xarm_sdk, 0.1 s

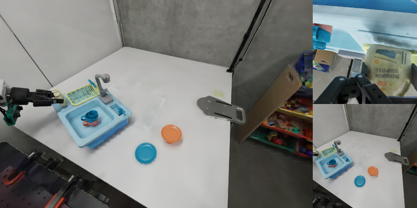R 448 248 141, 70 -53 -48, 51 84 -18, 60. Camera 218 -366 568, 65 27 -71, 40 -92 2
arm.set_servo_cartesian([447.6, 247.5, 140.6, -159.2, 58.9, 166.9])
arm.set_gripper_position(583)

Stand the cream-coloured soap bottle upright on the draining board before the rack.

arm.set_servo_cartesian([451.3, 251.2, 138.5, -158.3, 60.0, 168.4])
arm.set_gripper_position(191)
